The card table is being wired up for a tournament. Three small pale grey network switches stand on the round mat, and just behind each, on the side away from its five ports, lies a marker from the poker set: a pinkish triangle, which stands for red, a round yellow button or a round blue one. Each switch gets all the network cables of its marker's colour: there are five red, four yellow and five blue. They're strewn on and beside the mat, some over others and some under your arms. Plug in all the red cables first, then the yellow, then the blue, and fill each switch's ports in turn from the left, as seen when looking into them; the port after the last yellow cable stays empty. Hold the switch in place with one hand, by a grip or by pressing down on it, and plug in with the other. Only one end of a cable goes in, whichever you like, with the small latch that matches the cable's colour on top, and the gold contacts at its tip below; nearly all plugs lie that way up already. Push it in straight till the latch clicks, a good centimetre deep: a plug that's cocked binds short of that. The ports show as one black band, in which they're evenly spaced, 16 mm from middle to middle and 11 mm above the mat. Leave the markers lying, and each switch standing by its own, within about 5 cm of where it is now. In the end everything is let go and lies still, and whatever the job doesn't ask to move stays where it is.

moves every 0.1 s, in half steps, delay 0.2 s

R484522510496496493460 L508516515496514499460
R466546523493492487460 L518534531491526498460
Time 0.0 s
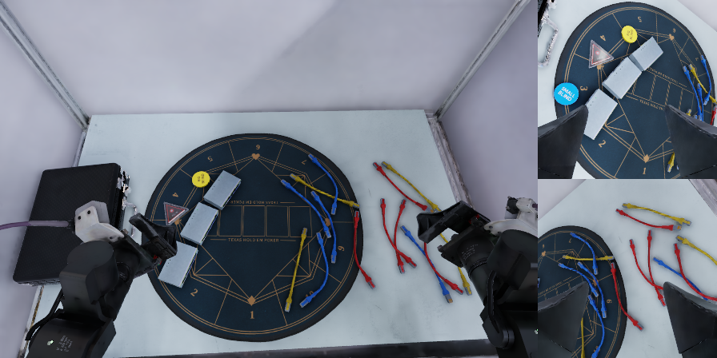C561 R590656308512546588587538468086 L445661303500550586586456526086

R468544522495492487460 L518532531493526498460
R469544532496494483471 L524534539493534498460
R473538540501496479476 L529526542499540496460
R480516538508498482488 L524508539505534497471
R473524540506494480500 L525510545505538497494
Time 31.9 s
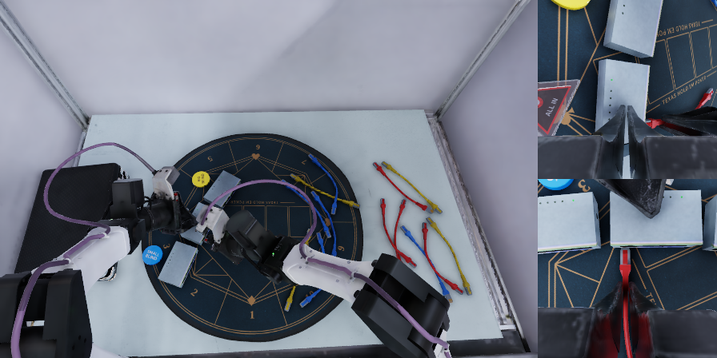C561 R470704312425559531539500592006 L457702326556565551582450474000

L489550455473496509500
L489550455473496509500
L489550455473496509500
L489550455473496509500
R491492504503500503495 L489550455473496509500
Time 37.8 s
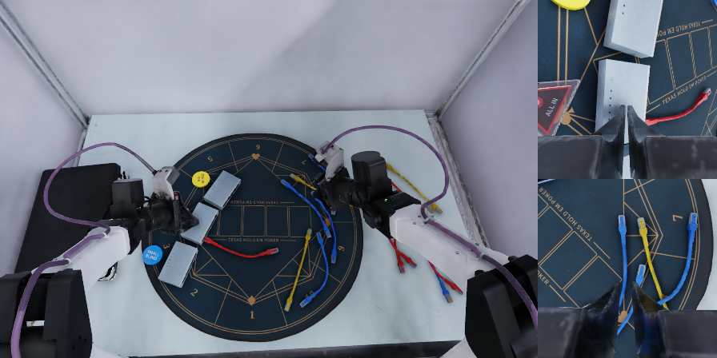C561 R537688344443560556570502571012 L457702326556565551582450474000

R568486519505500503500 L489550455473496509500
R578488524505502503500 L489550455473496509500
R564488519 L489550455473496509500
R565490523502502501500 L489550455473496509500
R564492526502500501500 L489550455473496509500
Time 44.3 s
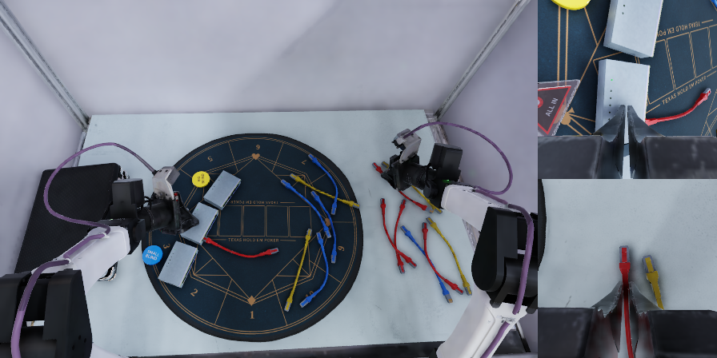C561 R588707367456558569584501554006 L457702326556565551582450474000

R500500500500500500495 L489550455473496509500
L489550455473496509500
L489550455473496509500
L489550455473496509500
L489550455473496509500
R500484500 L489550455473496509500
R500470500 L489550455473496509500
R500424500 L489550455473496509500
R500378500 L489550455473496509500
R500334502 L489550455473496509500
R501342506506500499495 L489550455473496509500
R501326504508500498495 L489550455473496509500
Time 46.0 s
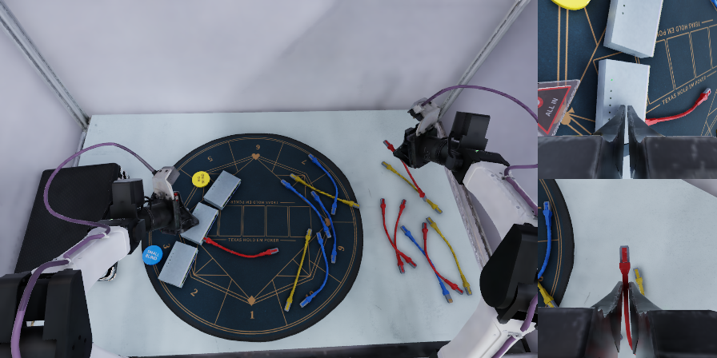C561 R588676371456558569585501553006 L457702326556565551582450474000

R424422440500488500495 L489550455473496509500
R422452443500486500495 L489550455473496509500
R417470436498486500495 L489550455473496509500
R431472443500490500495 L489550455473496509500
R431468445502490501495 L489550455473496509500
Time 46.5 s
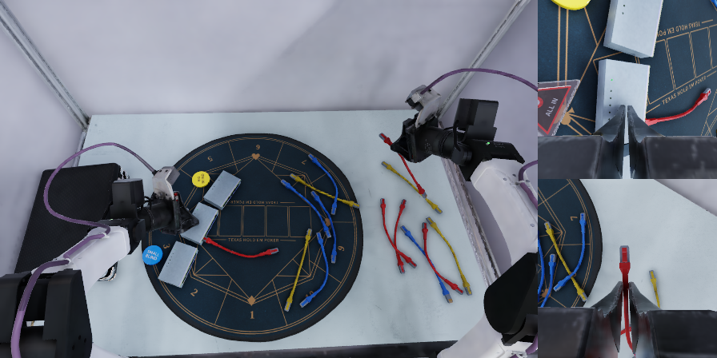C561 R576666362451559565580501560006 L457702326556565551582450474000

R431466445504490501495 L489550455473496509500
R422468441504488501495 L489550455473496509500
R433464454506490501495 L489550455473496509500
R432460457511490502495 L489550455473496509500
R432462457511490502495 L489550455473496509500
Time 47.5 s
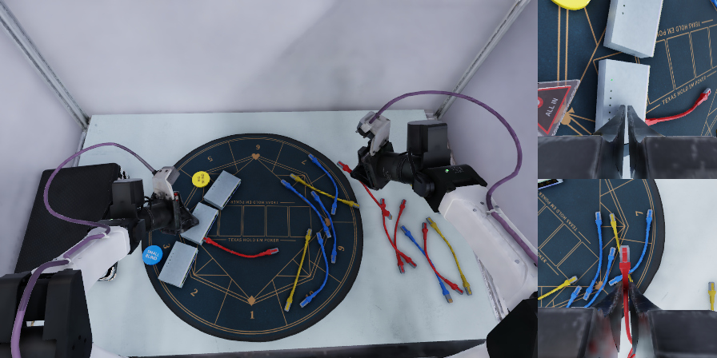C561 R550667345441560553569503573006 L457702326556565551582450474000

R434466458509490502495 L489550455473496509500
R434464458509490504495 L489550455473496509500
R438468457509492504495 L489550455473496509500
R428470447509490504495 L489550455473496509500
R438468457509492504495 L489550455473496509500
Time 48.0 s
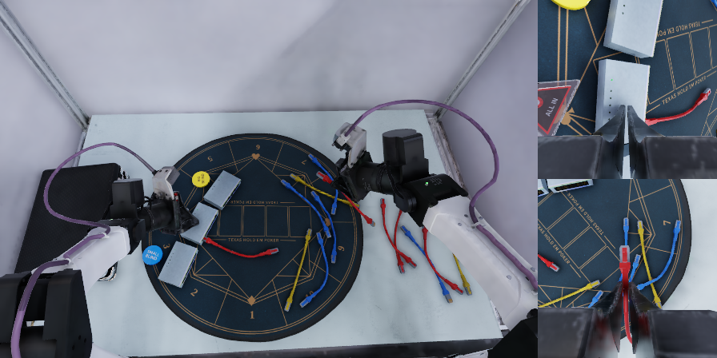C561 R539668338438561549564503577006 L457702326556565551582450474000

R434466458509492504495 L489550455473496509500
R439466459509492504495 L489550455473496509500
R429470451509490504495 L489550455473496509500
R440470457507492504495 L489550455473496509500
R438468455508492506495 L489550455473496509500
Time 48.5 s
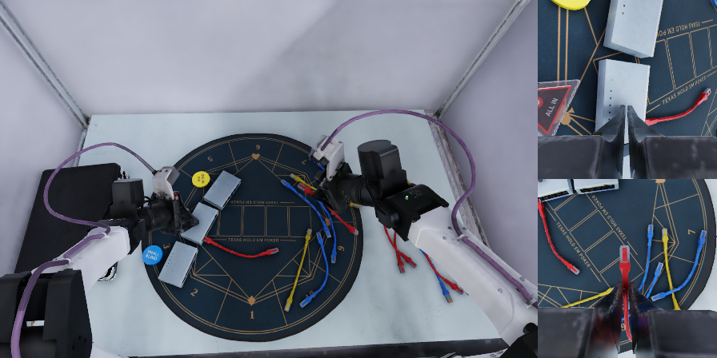C561 R525668330434561544557502582006 L457702326556565551582450474000

R438466457508494506495 L489550455473496509500
R426468450510490506495 L489550455473496509500
R440468457508492506495 L489550455473496509500
R438470457508492506495 L489550455473496509500
R439472461508494506495 L489550455473496509500
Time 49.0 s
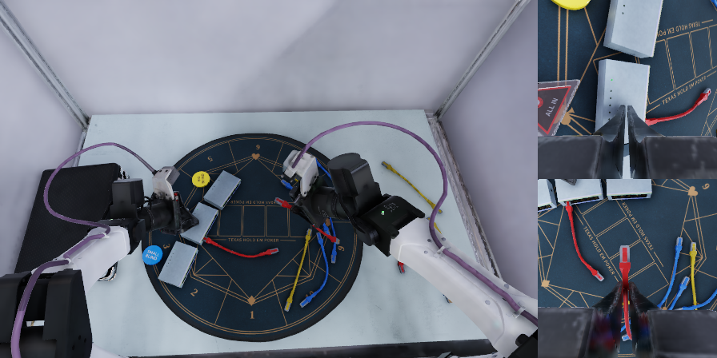C561 R512668320430561538549502587006 L457702326556565551582450474000

R427474454507492504495 L489550455473496509500
R437476462505492505495 L489550455473496509500
R434486466505492505495 L489550455473496509500
R432496475505492505495 L489550455473496509500
R420504474506490507495 L489550455473496509500
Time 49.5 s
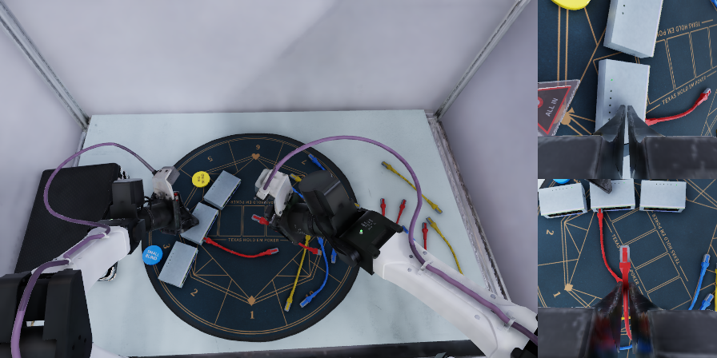C561 R502668312428561533543502590006 L457702326556565551582450474000

R431494478506492507495 L489550455473496509500
R440504492506496509495 L489550455473496509500
R451516510509502510495 L489550455473496509500
R448536515509504510495 L489550455473496509500
R459534510508504508495 L489550455473496509500
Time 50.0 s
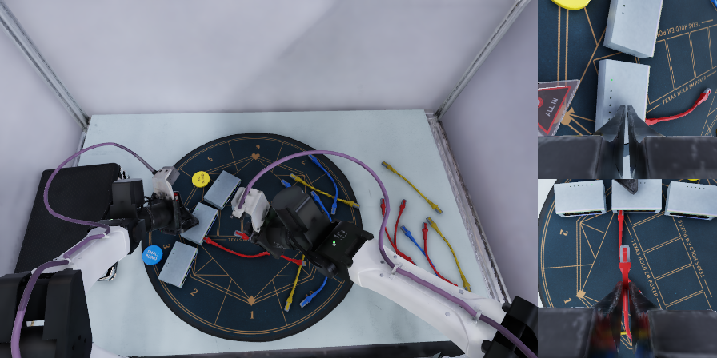C561 R492675308427562529538502593006 L457702326556565551582450474000

R462550505505502505495 L489550455473496509500
R465552506506502507495 L489550455473496509500
R460556514506502509495 L489550455473496509500
R467550508504502507495 L489550455473496509500
R466540506503500505495 L489550455473496509500
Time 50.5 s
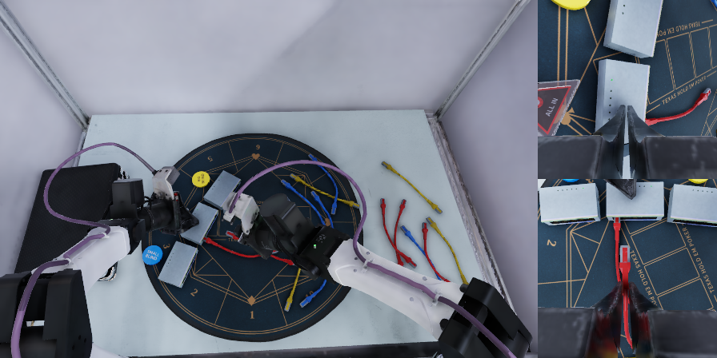C561 R486687310426560530539501592005 L457702326556565551582450474000

R467524508506500507495 L489550455473496509500
R465516508506500509495 L489550455473496509500
R465514508506500507495 L489550455473496509500
R468508506506500507495 L489550455473496509500
R468500506506500507495 L489550455473496509500
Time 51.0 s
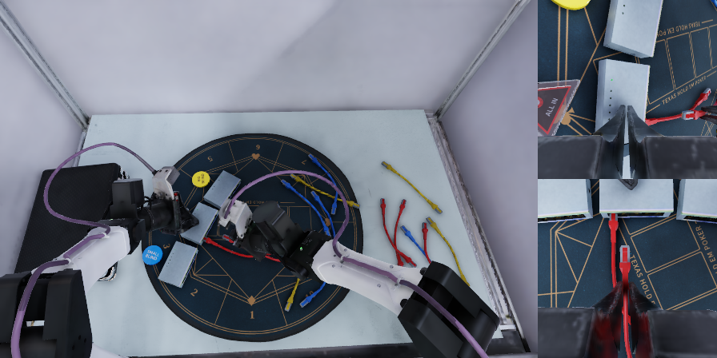C561 R483698311427561530538501592005 L457702326556565551582450474000

R468492506506502509495 L489550455473496509500
R469488507506502509495 L489550455473496509500
R469488507506502509495 L489550455473496509500
R469488507506500507495 L489550455473496509500
R471482507506500507495 L489550455473496509500
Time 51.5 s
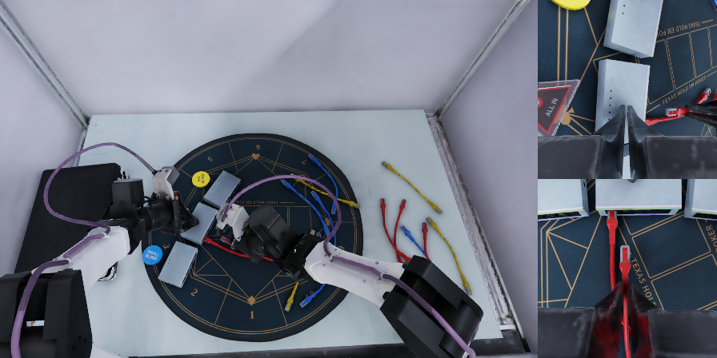C561 R482703312427561530539502592005 L457702326556565551582450474000

R471476507506500509495 L489550455473496509500
R473470507506500509495 L489550455473496509500
R473468507508500508495 L489550455473496509500
R475468506506500509495 L489550455473496509500
R475468506506500509495 L489550455473496509500
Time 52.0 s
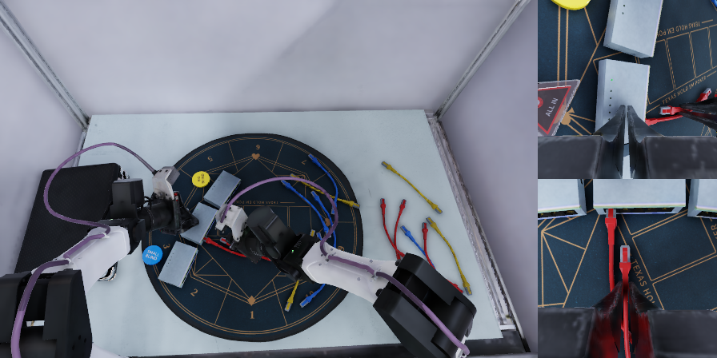C561 R482704312427562530539502592005 L457702326556565551582450474000

R477472506506500507495 L489550455473496509500
R484480504503500505495 L489550455473496509500
R492488502 L489550455473496509500
R500496502 L489550455473496509500
L489550455473496509500
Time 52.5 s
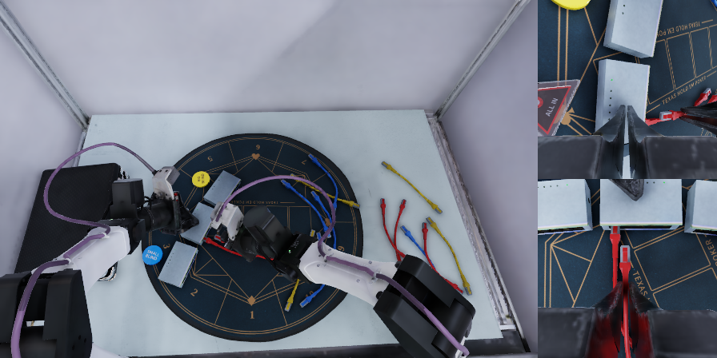C561 R478701312425558531538500592005 L457702326556565551582450474000

L489550455473496509500
L489550455473496509500
R493506506 L489550455473496509500
R486510510 L489550455473496509500
R486514510 L489550455473496509500
R487524507 L489550455473496509500
R491526504 L489550455473496509500
R489522505 L489550455473496509500
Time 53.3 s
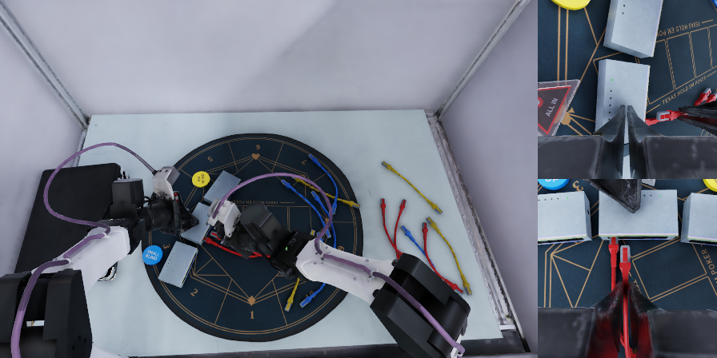C561 R476701314424557531539500592005 L457702326556565551582450474000

R487520505 L489550455473496509500
R492516502 L489550455473496509500
R496514499 L489550455473496509500
R499512496 L489550455473496509500
R499512494 L489550455473496509500
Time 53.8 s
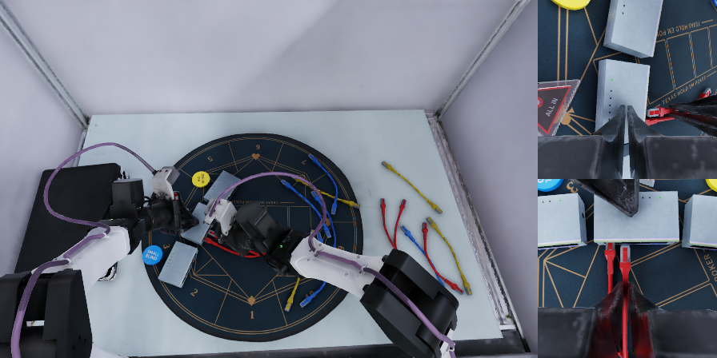C561 R474702316424557532539500592005 L457702326556565551582450474000

R499512496 L489550455473496509500
R499510496 L489550455473496509500
R495510497 L489550455473496509500
R492506502 L489550455473496509500
R492502502 L489550455473496509500
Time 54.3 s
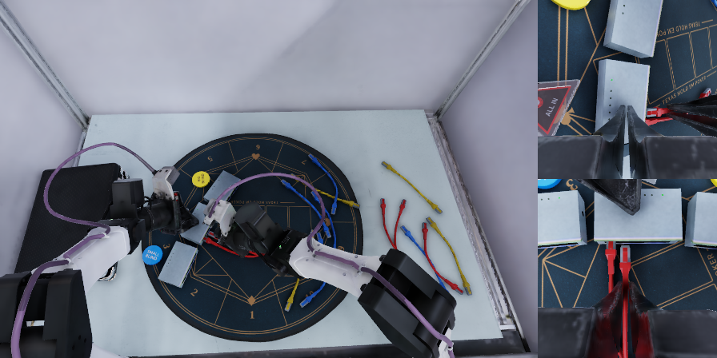C561 R474704315425558531539501592006 L457702326556565551582450474000

R496502501 L489550455473496509500
L489550455473496509500
L489550455473496509500
L489550455473496509500
L489550455473496509500
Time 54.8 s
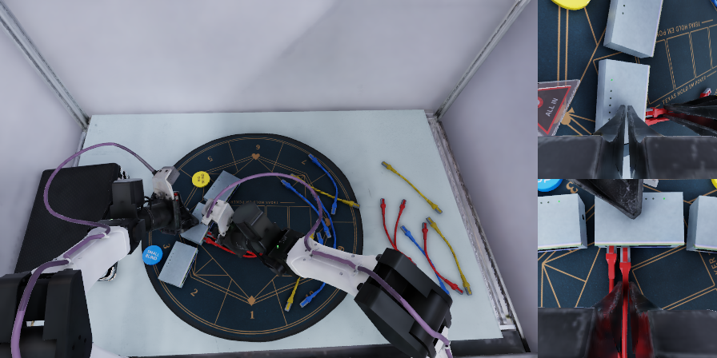C561 R472704316425558531539500592006 L457702326556565551582450474000

L489550455473496509500
L489550455473496509500
R500502500 L489550455473496509500
R498502500 L489550455473496509500
R496502501 L489550455473496509500
R494502501 L489550455473496509500
R485494506503500503495 L489550455473496509500
R478484510506500507494 L489550455473496509500
R470474511509498510494 L489550455473496509500
R464466515509498512495 L489550455473496509500
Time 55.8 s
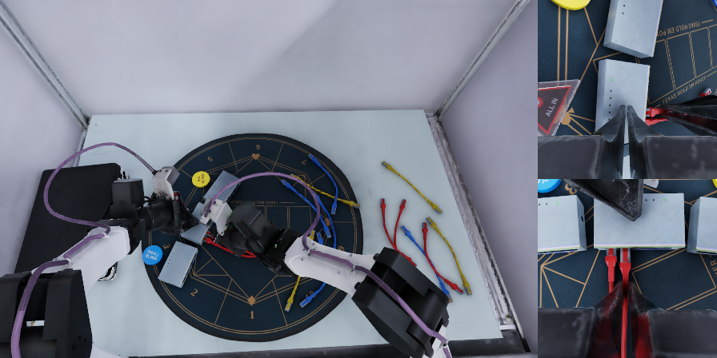C561 R471705316425558531539500592006 L457702326556565551582450474000

R468466514509498512495 L489550455473496509500
R474466512509498512494 L489550455473496509500
R483474508506498509494 L489550455473496509500
R487480507506500507494 L489550455473496509500
R489484507503500505494 L489550455473496509500
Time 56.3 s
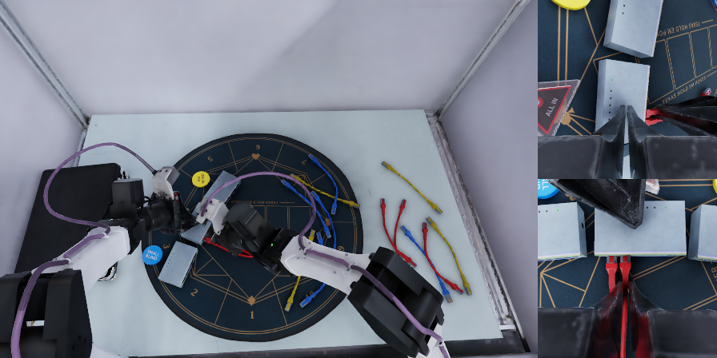C561 R470705317425558531539500592006 L457702326556565551582450474000

R493488504 L489550455473496509500
R497494503500500502494 L489550455473496509500
R500498502 L489550455473496509500
R502500501500500500494 L489550455473496509500
L489550455473498509500
L489550455473498509500
L489550455473496509500
L489550455473496509500
L489550455473496509500
L489550455473496509500
L489550455473496509500
L489550455473496509500
R502500500500500500514 L489550455473496509500
R502500500500500500506 L489550455473496509500
R508494498500500500505 L489550455473496509500
R512488497 L489550455473496509500
R515442494 L489550455473496509500
R518394489 L489550455473496509500
R541366492500506500500 L489550455473496509500
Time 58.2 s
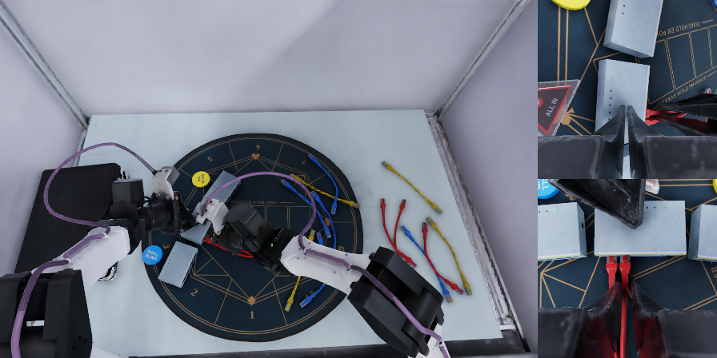C561 R470705317425558531539500592012 L457702326556565551582450474000

R558342500503514505500 L489550455473496509500
R547368507506514507500 L489550455473496509500
R569420514503522503500 L489550455473496509500
R589480511497530497500 L489550455473496509500
R611516508494536493500 L489550455473498509500
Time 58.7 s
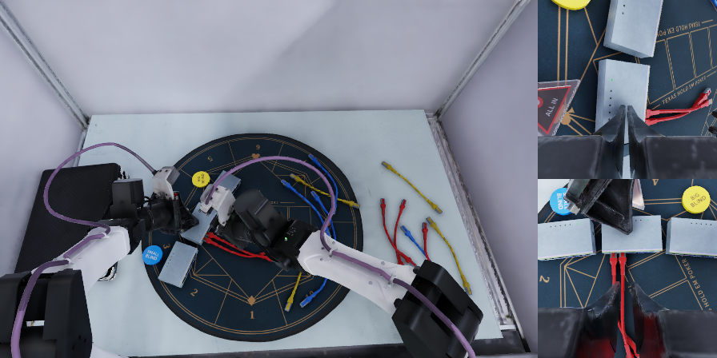C561 R475682317424554536543499590012 L457702326556565551582450474000

R618512513495540495500 L489550455473498509500
R612488520502540500500 L489550455473496509500
R604470529508540506500 L489550455473496509500
R572466524508530508500 L489550455473498509500
R573472521508530506500 L489550455473498509500
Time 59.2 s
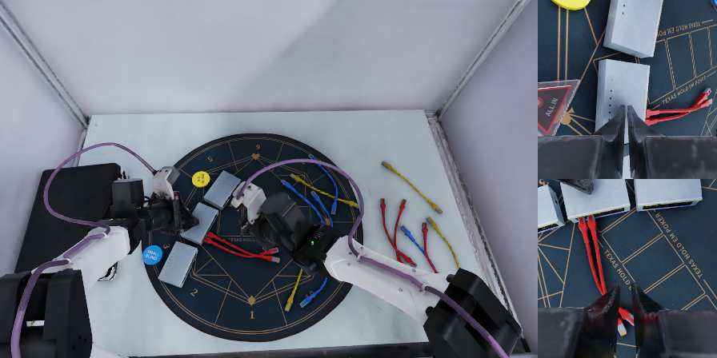C561 R493689318436562545558501581012 L457702326556565551582449474000

R577480521508532506500 L489550455473496509500
R595488518505536505500 L489550455473496509500
R578484518505530505500 L489550455473496509500
R577478522507530504500 L489550455473498509500
R579478520507532504500 L489550455473496509500
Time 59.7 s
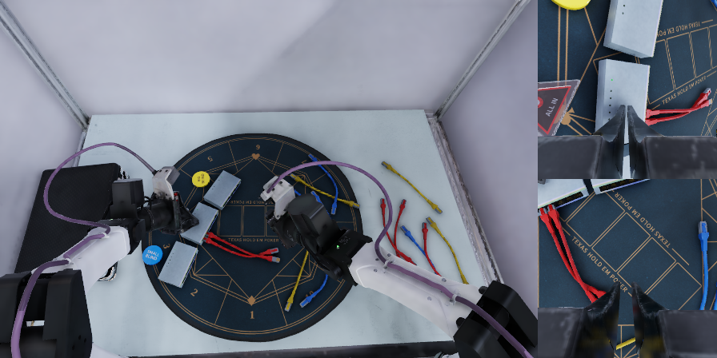C561 R508688321445561557572500569012 L457702326556565551582449474000

R596488516507536504500 L489550455473496509500
R579486514507530502500 L489550455473496509500
R580486516507530504500 L489550455473498509500
R580486518507530504500 L489550455473496509500
R596492516505536503500 L489550455473496509500
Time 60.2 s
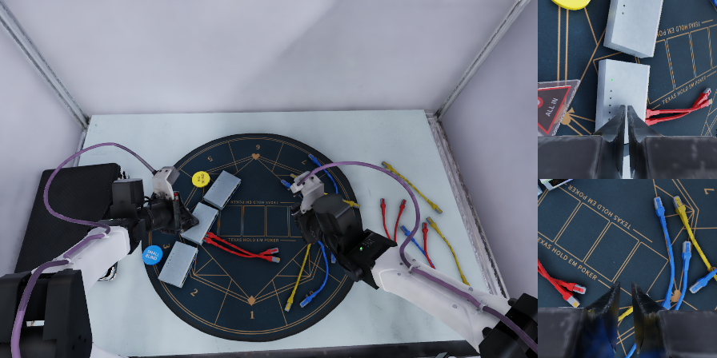C561 R522687324456560566583500556012 L457702326556565551582449474000

R581490513505530503500 L489550455473496509500
R579488514507530502500 L489550455473498509500
R583492511504530501500 L489550455473498509500
R600498513504536501500 L489550455473496509500
R581496511504530501500 L489550455473496509500
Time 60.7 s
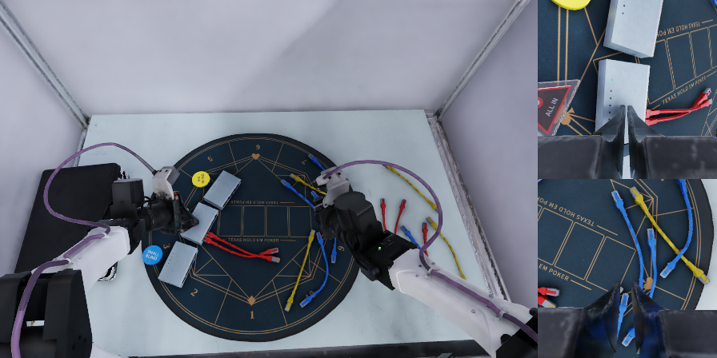C561 R536687327468560573591500541012 L457702326556565551582449474000

R582496509504530501500 L489550455473496509500
R582496509504530501500 L489550455473496509500
R597496510504534501500 L489550455473496509500
R582494507506530501500 L489550455473496509500
R580494506506530501500 L489550455473498509500
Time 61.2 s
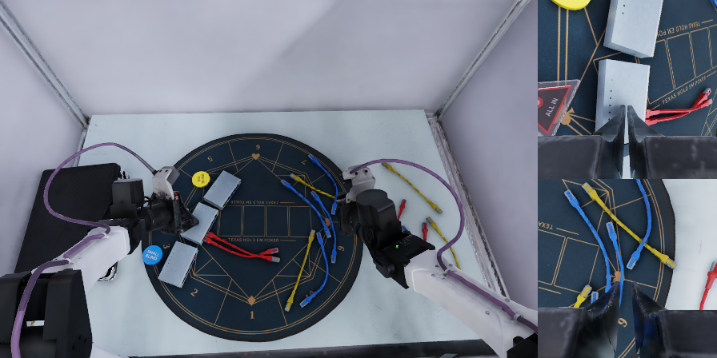C561 R552688331482560578597500523012 L457702326556565551582449474000

R581496505506530501500 L489550455473496509500
R597498510506536501500 L489550455473496509500
R582496507506530499500 L489550455473496509500
R580500507506532499500 L489550455473496509500
R578504506506532499500 L489550455473496509500
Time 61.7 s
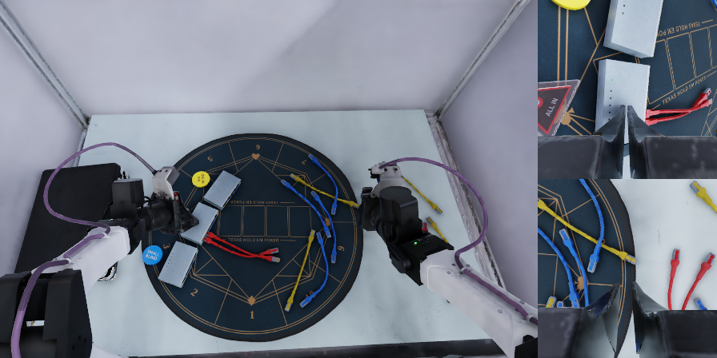C561 R566689333495560580600499507012 L457702326556565551582449474000

R582508507504536501500 L489550455473498509500
R570528502504528499500 L489550455473496509500
R545544497502518500500 L489550455473496509500
R525556494500510498500 L489550455473496509500
R517554494500506498500 L489550455473496509500
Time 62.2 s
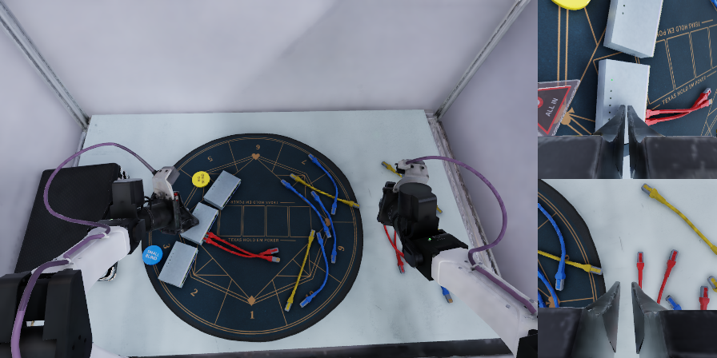C561 R578689335508558581600500490012 L457702326556565551582449474000

R518538498502506500500 L489550455473496509500
R516526498504506499500 L491550455473498509500
R516524498504504499500 L489550455473496509500
R514526497 L489550455473496509500
R515530494 L489550455473496509500
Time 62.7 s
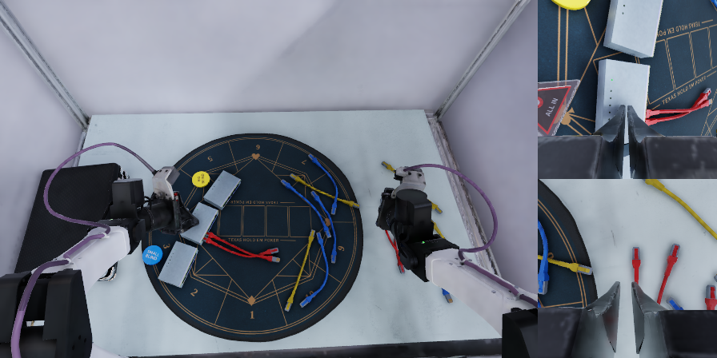C561 R579696335509558581599500489012 L457702326556565551582449474000

R515530492 L489550455473498509500
R512524491 L489550455473496509500
R508518492 L489550455473496509500
R508514492 L489550455473498509500
R508512492 L489550455473496509500
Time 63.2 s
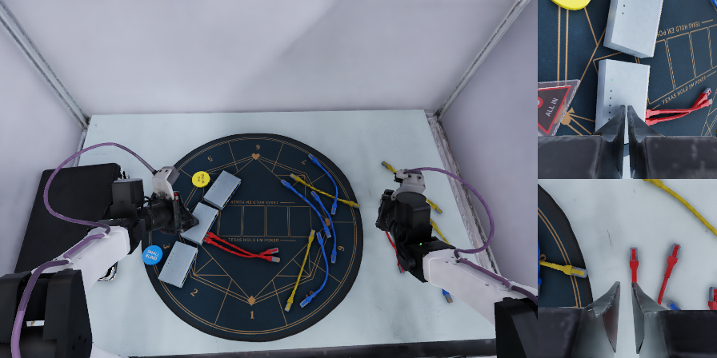C561 R581699335510558581599500488012 L457702326556565551582449474000

R508514490 L489550455473496509500
R508516490 L489550455473498509500
R506514490 L489550455473496509500
R504510493 L489550455473496509500
L489550455473496509500
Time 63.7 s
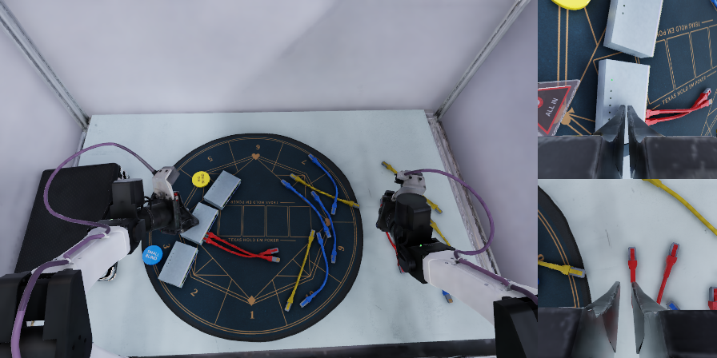C561 R581700335511557581599500487012 L457702326556565551582449474000

L489550455473496509500
L489550455473496509500
L489550455473498509500
L489550455473498509500
L489550455473496509500
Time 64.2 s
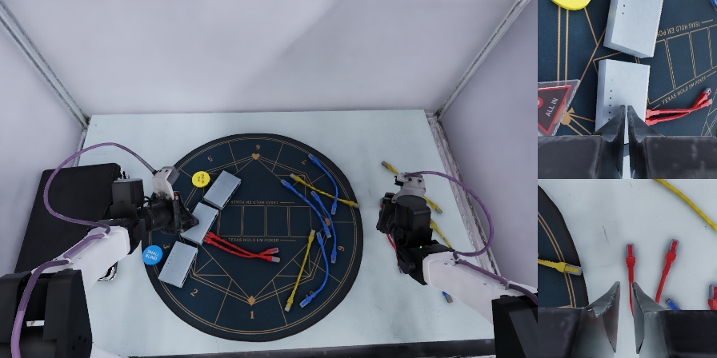C561 R582701334511558581599499487012 L457702326556565551582449474000

R506506507500500500516 L489548455473496509500
R512512514500502500516 L489550455473496509500
R514518517500500500512 L489550455473496509500
R510514516 L489550455473496509500
R501506514 L489550455473496509500
R496502515 L489550455473496509500
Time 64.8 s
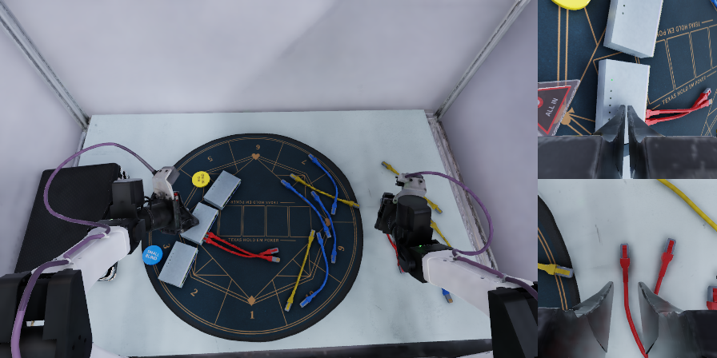C561 R584705335512559580599498486027 L457702326556565551582449474000

R495504514 L489550455473496509500
R496512509 L489550455473498509500
R498514507 L489548455473496509500
R497512505 L489550455473496509500
R497508503 L489550455473496509500
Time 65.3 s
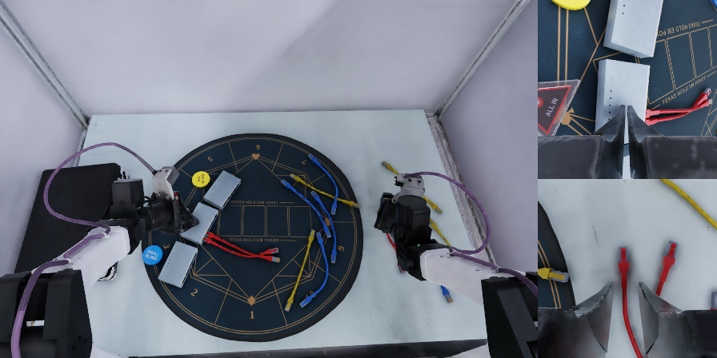C561 R584706336511558581599499487027 L457702326556565551582449474000

R499502502 L489550455473496509500
L489550455473496509500
L489550455473498509500
L489550455473496509500
L489550455473496509500
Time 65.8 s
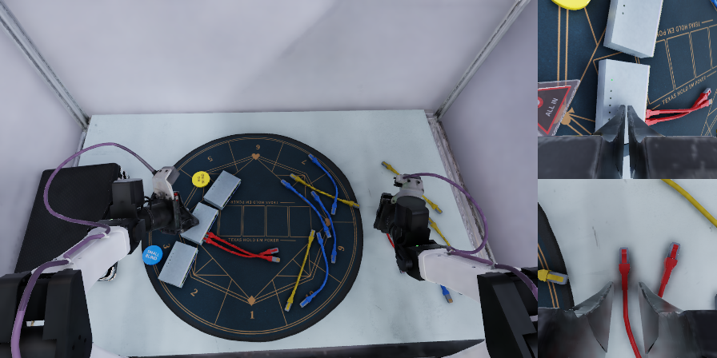C561 R584707337511557581599499487027 L457702326556565551582449474000

L489550455473498509500
L489550455473496509500
R500504498 L489550455473496509500
R500504500 L489550455473496509500
R500504500 L489550455473498509500
L489550455473496509500
L489550455473496509500
R500504498 L489550455473496509500
R500504498 L489550455473498509500
R500504498 L489550455473496509500
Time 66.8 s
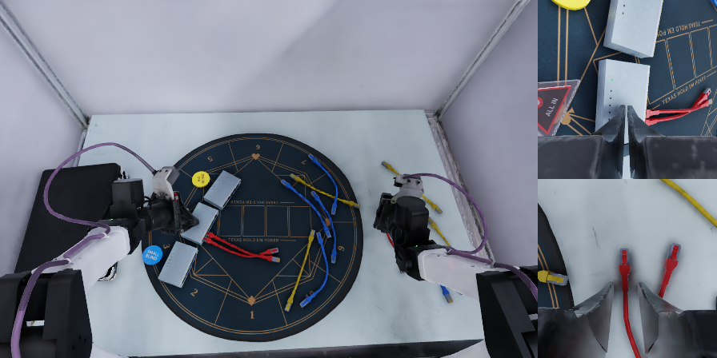C561 R584707337511557582599499487027 L457702326556565551582449474000

R499504496 L489550455473496509500
R499504496 L489550455473496509500
R499504496 L489550455473498509500
R499504496 L489550455473498509500
R499504496 L489550455473496509500
R499502496 L489550455473496509500
R499502496 L489550455473496509500
R499502496 L489550455473498509500
R499504496 L489550455473496509500
R500502498 L489550455473496509500
R500502498 L489550455473496509500
R500502498 L489550455473498509500
L489550455473496509500
L489550455473496509500
L489550455473496509500
L489550455473496509500
L489550455473498509500
R501502498 L489550455473498509500
L489550455473496509500
R500502498498500500472 L489550455473496509500
R500502498498500500472 L489550455473496509500
R500502498498500500482 L489550455473496509500
R500502498498500500495 L489550455473498509500
R500502498498500500495 L489550455473498509500
R500502498498500500495 L489550455473498509500
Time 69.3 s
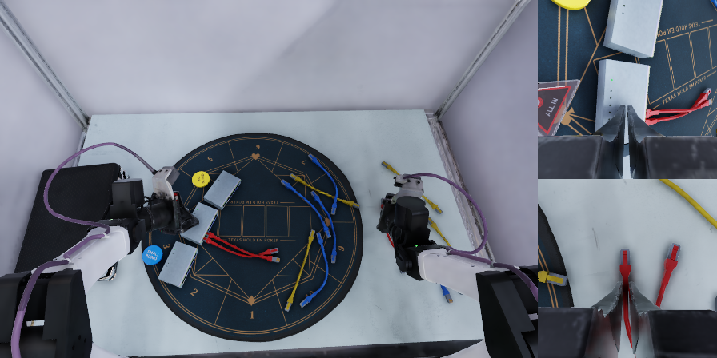C561 R584707337511557581599499487006 L457702326556565551582449474000

L489550455473496509500
L489550455473496509500
L489550455473496509500
L489550455473496509500
R500488498 L489550455473496509500
R500472498 L489550455473498509500
R500426498 L489550455473496509500
R498380500 L489550455473498509500
R498336511506502501495 L489550455473496509500
R498350525515502503495 L489550455473496509500
R499350523515502503495 L489550455473496509500
R498360511508502500495 L489550455473498509500
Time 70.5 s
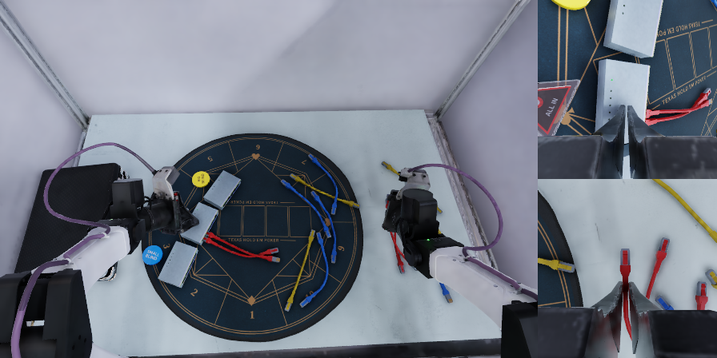C561 R584692335511560579599498487005 L457702326556565551582449474000

R496342509506502501495 L489550455473498509500
R497356515513502501495 L489550455473496509500
R475366508517494502495 L489550455473496509500
R453392493513484501495 L489550455473498509500
R425418487509472502494 L489550455473498509500
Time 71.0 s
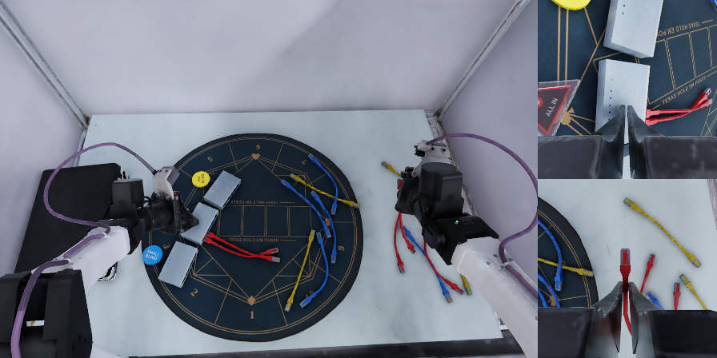C561 R584672336511561579599498488006 L457702326556565551582449474000

R409422489515464503494 L489550455473496509500
R421430496517466504494 L489550455473496509500
R417440495519464504494 L489550455473496509500
R413446496519462504494 L489550455473498509500
R415446498522464505494 L489550455473496509500
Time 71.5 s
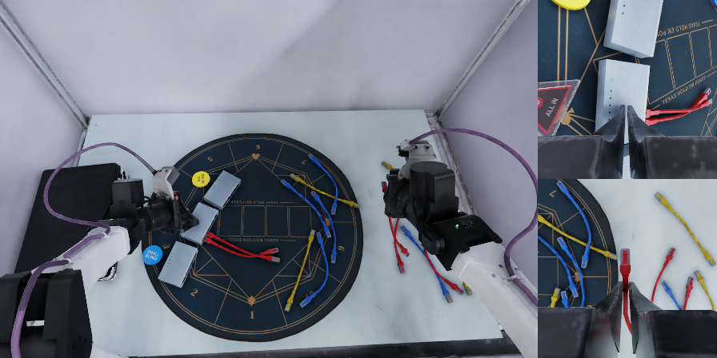C561 R571669331498565576600498504006 L457702326556565551582449474000

R408448495520462506494 L489550455473496509500
R408450495520462507494 L489550455473498509500
R415452496520464506495 L489550455473496509500
R408454495520462507495 L489550455473496509500
R406454496520460507494 L489550455473498509500
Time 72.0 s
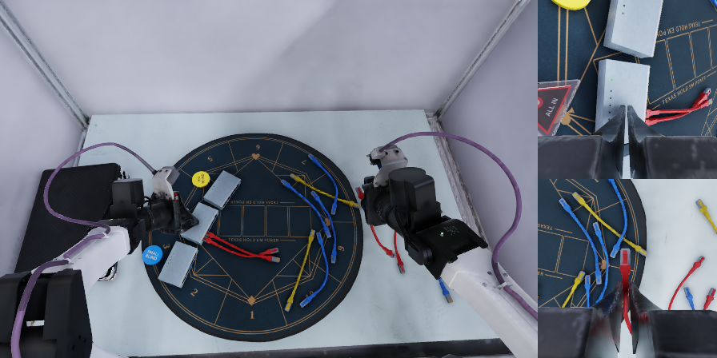C561 R554669326479565573596499528006 L457702326556565551582449474000

R409456497520462507494 L489550455473498509500
R403456499519460510494 L489550455473496509500
R398456502519460510494 L489550455473496509500
R401456507519464512495 L489550455473496509500
R393452507521462511494 L489550455473496509500
